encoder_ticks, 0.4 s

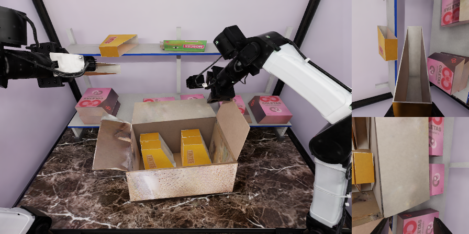R joints 42 111 129 -73 -2 -62, 368 -112 296, 43 37 -82, 87 7 48, 50. L joints -24 70 98 -55 -11 76, 317 295 424, 87 -19 -45, -47 -5 -88, 31. Camera -173 0 653, 76 1 -65, 0 -100 -1
2521,3307,3511,1212,2029,1345,50,1776,2842,3164,1422,1927,2918,31

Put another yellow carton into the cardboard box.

2467,3324,3567,1268,2071,1268,50,1611,2886,3225,1265,1816,2743,29
